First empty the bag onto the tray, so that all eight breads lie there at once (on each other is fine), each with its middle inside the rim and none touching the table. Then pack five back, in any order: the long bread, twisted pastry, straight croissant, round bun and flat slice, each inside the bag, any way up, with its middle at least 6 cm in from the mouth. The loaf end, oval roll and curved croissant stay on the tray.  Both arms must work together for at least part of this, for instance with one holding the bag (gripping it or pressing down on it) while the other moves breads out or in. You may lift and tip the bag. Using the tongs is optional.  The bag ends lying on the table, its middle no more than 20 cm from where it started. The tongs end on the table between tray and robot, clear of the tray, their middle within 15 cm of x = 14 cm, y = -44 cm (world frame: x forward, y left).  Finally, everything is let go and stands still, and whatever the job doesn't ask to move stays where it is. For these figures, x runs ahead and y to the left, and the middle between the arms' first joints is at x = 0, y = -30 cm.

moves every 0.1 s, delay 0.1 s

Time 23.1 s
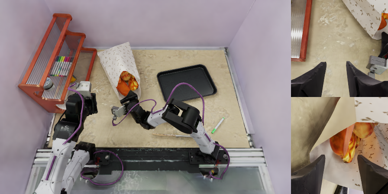C562 R478733379451532581495406534054 L437694349501552585600499499037

R493504511
R496503506499498498460
R497502504499498499460
R497501503499498499460
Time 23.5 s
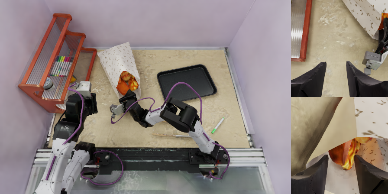C562 R476734381451532581494406534019 L437694349501552585600499499037

R498500503500499499482
R498499503500499499483
R498499503500499499483
R498499503500499500483
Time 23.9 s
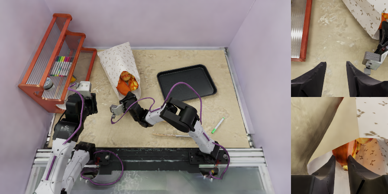C562 R476734381450533581494406534018 L437694349501552585600499499037

R499498501
R501497499
R504495494
R508492490
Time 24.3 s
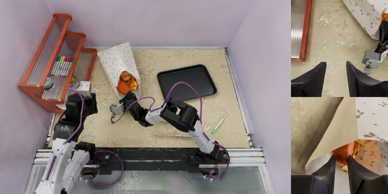C562 R476734382450533580493406534018 L437694349501552585600499499037

R514490482502500498490
R520488475503500496490
R525487470505500494490
R525486466506501492490
R524486467507501493490
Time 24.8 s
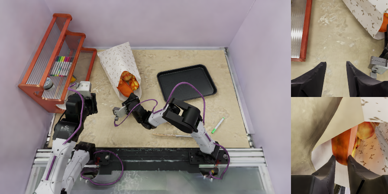C562 R482734376451534580488406532018 L437694349501552585600499499037

R522486470507501493490
R520487475507501495490
R515487482506501497490
R513487484505502498490
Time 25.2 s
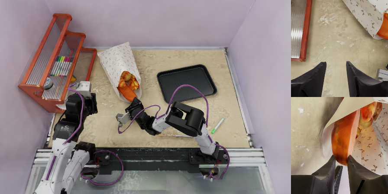C562 R487733370453534581481406528018 L437694349501552585600499499037

R512486486505502499490
R512485485504502499490
R513485485504502500490
R513485486504502500490
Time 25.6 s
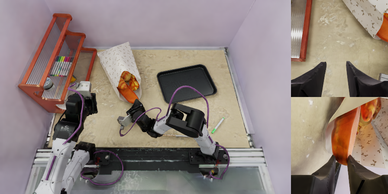C562 R488733367454534582478406526018 L437694349501552585600499499037

R513485486505502500490
R512485487505502500490
R510485490504502501490
R508485492503502502490
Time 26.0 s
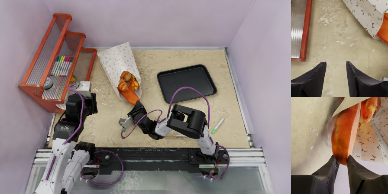C562 R490733365454533582475406524018 L437694349501552585600499499037

R506484494503502503490
R506484494503502503490
R506484494503502503490
R506484494503502503490
R505485495503502503490
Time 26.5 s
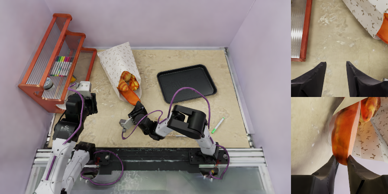C562 R491732364454533583474406523018 L437694349501552585600499499037

R502488499502502503490
R500492500502501503490
R499496501
R499499500
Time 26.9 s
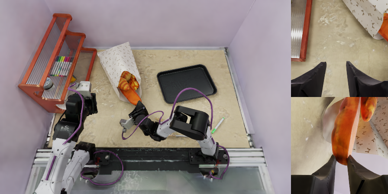C562 R492729363456530584477405522018 L437694349501552585600499499037

hold
R499502499
R499502499
R499502499
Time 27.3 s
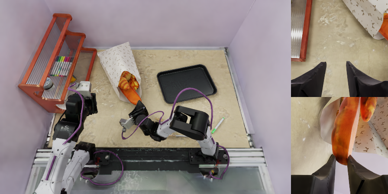C562 R492728363455529585478405521018 L437694349501552585600499499037

R499503499
R499502499
R499502499
R499502500
R499502500
R501502497499500501490
R503501495500500502490
R508498487500500506490
R513494482501501511490
R517490475502502513490
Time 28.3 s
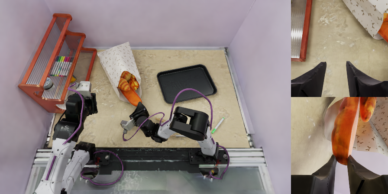C562 R494731360453530583477405521018 L437694349501552585600499499037

R519484471503504515490
R521481468503505514490
R523482466502506512490
R519485478501507510490
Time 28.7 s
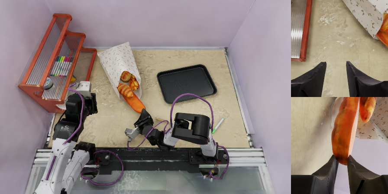C562 R499729348450525583482403519018 L437694349501552585600499499037

R522488478500507508490
R526491477500507506490
R525494480500506504490
R527494478500505504490
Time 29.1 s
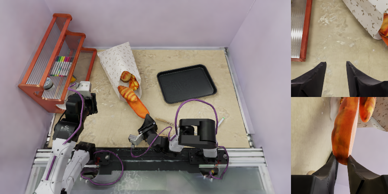C562 R505727339450523584486403518018 L437694349501552585600499499037

R530496478499505504490
R529498482499505503490
R531498479499504503490
R534499479499505502490
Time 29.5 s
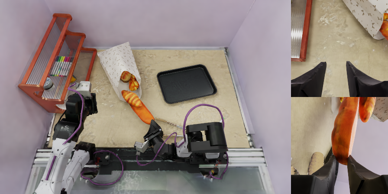C562 R511725332448521583489402518018 L437694349501552585600499499037

R533502482500505500490
R535502484500505499490
R538503488500507498490
R542504493501509497490
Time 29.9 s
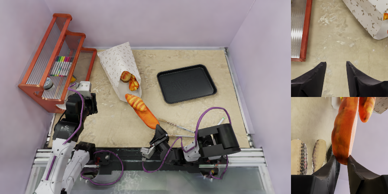C562 R518724324446520582491402519018 L437694349501552585600499499037

R542503499501511497490
R539505513502516496490
R538506522502518494490
R534506533502520494490
